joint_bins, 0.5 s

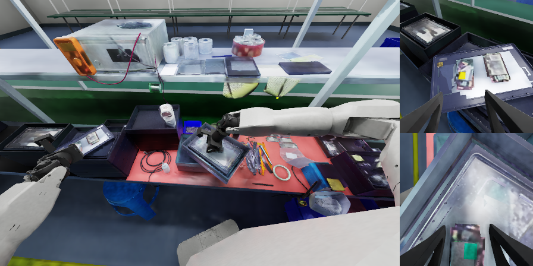R joints -68 -59 92 111 -59 -50 16, 510 -133 196, 14 40 -91, 90 -44 -5, 58. L joints 14 66 -24 -105 83 22 -46, 650 488 306, 82 31 -49, 32 -95 -6, 57. Torso joints -263. Base. Head -18 50. Camera 170 39 788, 59 -21 -78, -36 -93 -1

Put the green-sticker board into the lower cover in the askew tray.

113 119 132 138 122 122 132 164 128 128 128 128 128 128 128 164 128 128 128 128 128 128
